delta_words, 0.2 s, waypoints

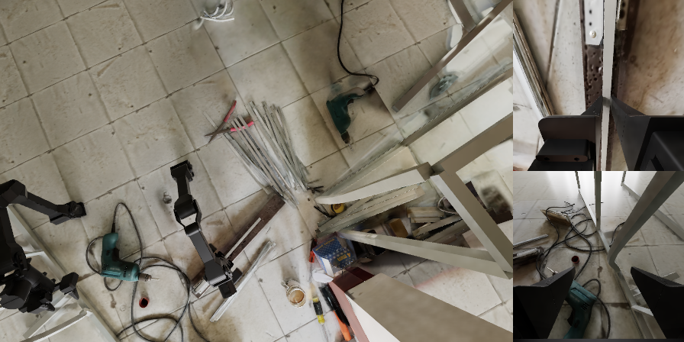R -674 1070 -302, 32 67 -67, -90 1 -43, 86. L -145 1303 -194, -1 100 4, -74 -4 67, 9. Camera 1347, 0 99 15, 100 0 0

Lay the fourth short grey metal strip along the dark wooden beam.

R right 0 open 1 L open 14
